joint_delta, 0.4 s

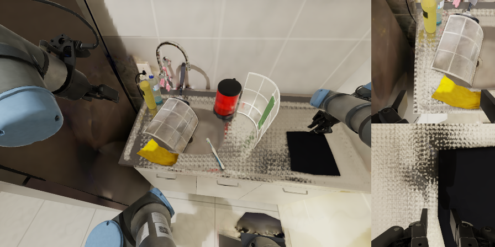R joints -112 -126 -86 -60 100 74, 589 -587 33, 2 17 -99, -99 11 0, 30. L joints -46 -55 -110 -84 71 40, 378 325 411, 47 0 -88, 0 -100 0, 88. Camera 77 5 745, 56 11 -82, 12 -99 -5

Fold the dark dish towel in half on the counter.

R499493506501500502500
